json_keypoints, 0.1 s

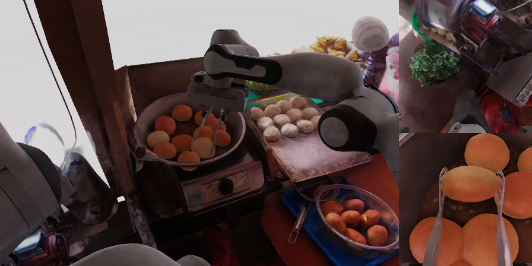R 645 49 229, -30 18 -94, 50 86 0, 58. L 154 512 408, 0 -1 -100, 75 -66 0, 78. Camera -242 279 983, 72 -15 -67, -20 -98 0
{"right": {"points": [681.1, 28.5, 341.3, 625.8, 15.8, 228.6, 665.2, 83.2, 228.7]}, "left": {"points": [154.0, 512.7, 527.6, 190.9, 479.7, 407.8, 117.2, 544.3, 407.4]}}

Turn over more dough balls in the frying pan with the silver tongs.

{"right": {"points": [675.2, 27.0, 339.9, 622.1, 13.3, 226.4, 660.9, 80.3, 226.6]}}
